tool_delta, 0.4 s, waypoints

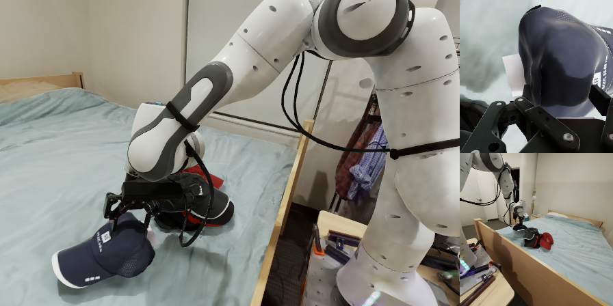R -221 477 483, -20 97 -15, -83 -25 -49, 78. Camera 589, 4 43 90, 99 -10 0

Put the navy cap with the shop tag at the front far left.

R538506497501512459461
